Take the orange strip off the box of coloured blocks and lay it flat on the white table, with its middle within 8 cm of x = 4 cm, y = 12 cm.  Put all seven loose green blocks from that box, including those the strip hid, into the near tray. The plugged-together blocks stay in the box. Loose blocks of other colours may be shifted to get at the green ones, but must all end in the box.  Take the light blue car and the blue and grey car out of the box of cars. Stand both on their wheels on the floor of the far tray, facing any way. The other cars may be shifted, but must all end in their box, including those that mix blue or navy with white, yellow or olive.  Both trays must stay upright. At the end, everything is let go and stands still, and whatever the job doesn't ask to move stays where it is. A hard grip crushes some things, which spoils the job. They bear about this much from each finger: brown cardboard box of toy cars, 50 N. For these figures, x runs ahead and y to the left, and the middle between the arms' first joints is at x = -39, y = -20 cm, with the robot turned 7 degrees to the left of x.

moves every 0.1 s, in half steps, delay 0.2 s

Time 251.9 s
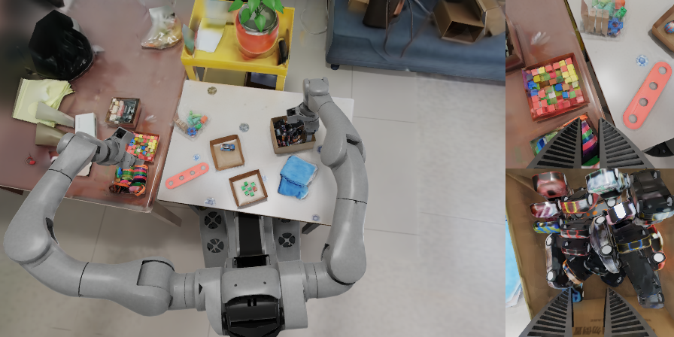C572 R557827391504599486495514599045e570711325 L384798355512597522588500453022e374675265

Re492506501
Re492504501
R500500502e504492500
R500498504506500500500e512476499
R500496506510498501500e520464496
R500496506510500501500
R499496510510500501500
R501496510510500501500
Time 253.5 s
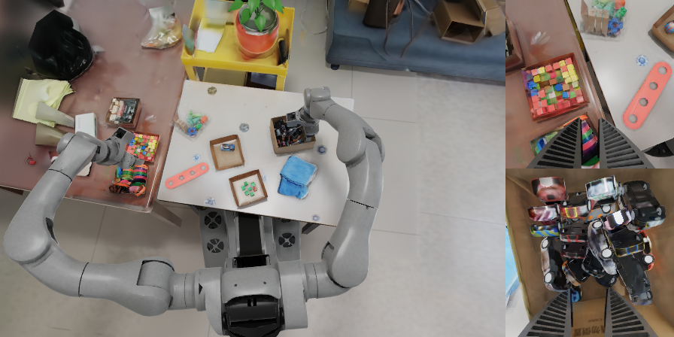C572 R556826394502600503493497600047e577698323 L384798355512597522588500453022e374675265

R505498512512500501500
R505498508510500501500
R505498510510500501500
R505498512510500499500
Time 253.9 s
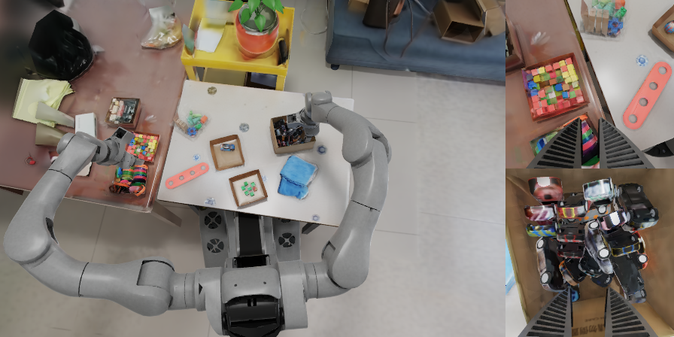C572 R555826395501600509493491599047e580695321 L384798355512597522588500453022e374675265

R504498506510500499500
R505498508510500501500e521498490
R505498508510500501500e523502490
R505498510510502501500
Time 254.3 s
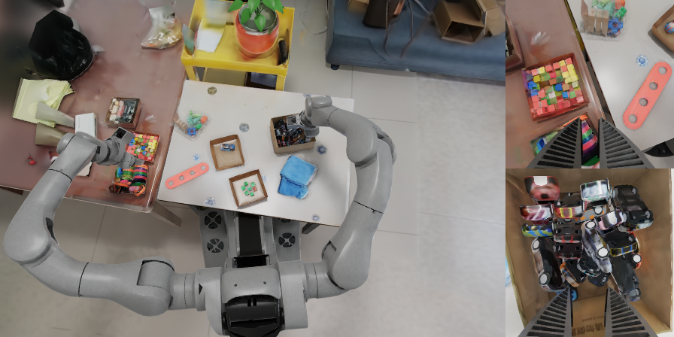C572 R555825396501599515493485599047e582693320 L384798355512597522588500453022e374675265

R501488508506500500500
R498478506
R500482502496498498500
R504490498490496497500
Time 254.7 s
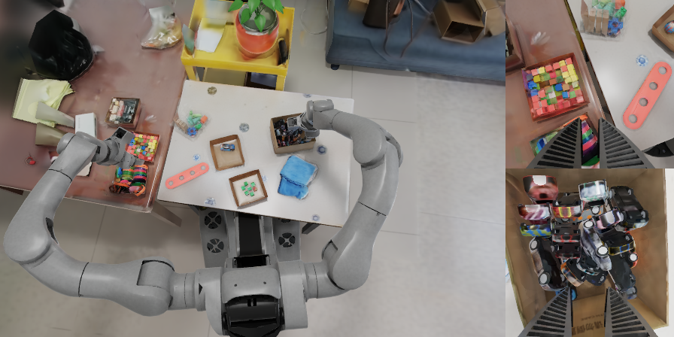C572 R555824397500598519493481598047e584693319 L384798355512597522588500453022e374675265

R500498498486494497500
R500504494486496497500
R498504498492496499500
R498504498494496500500
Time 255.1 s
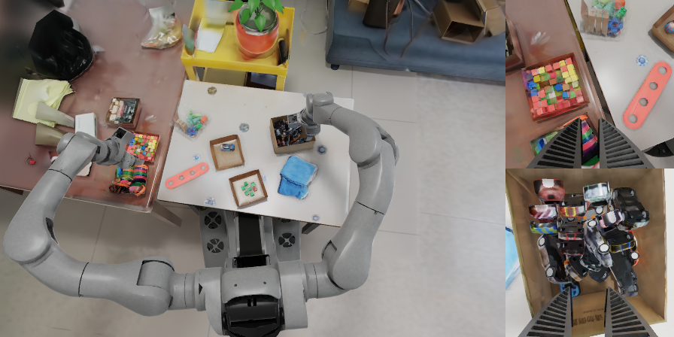C572 R556823395502600510491491599047e582694320 L384798355512597522588500453022e374675265

R498502496490496497500
R498502496490496497500
R498504498492496499500
R500504496492496499500
